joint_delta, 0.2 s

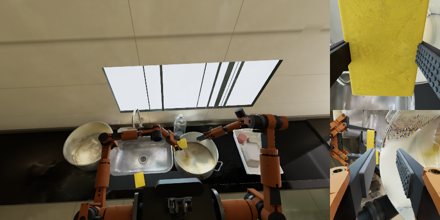R joints 32 86 -91 -81 59 -63 129, 458 -219 309, 2 79 -61, 14 -61 -78, 26. L joints -7 87 2 -88 -98 57 4, 447 -80 248, 3 -52 -86, -100 -4 -1, 64. Camera -63 39 1269, 65 -1 -76, -4 -100 -2

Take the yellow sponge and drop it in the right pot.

R493510537496515499546502 L499498501498500502500494
